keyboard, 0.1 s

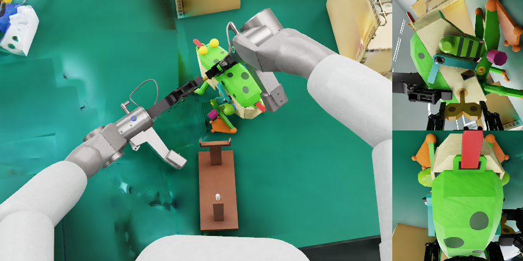R 10 878 652, -30 87 40, -80 0 -60, 60. L -57 906 620, 80 -1 60, -25 91 34, 54. Camera 1010, -5 88 48, 100 6 0

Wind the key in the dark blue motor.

R> x10 L> a1 r1 w1 x12
